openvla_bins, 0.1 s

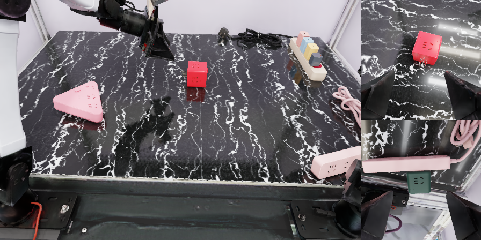R 416 -5 476, -4 55 83, 97 -18 16, 87. L -34 -209 706, 90 17 40, 19 68 -71, 83. Camera 464, 1 -71 -70

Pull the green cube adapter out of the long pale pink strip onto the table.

128 127 128 129 127 128 252 128 128 128 128 128 128 242
